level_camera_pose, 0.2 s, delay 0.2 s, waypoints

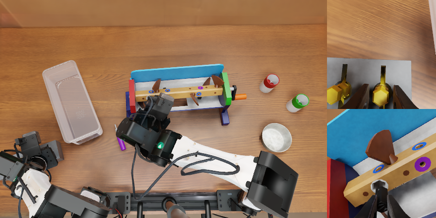R -40 722 271, -7 51 86, 89 42 -19, 13. L -415 848 138, -21 82 53, 93 0 37, 25. Camera 917, 1 94 33, 100 -1 0
R490681318493551586589542481013 L396712285479582553593500537025

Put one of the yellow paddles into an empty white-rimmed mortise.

R491679318493550586588544482007 L396712285480582553593499537024
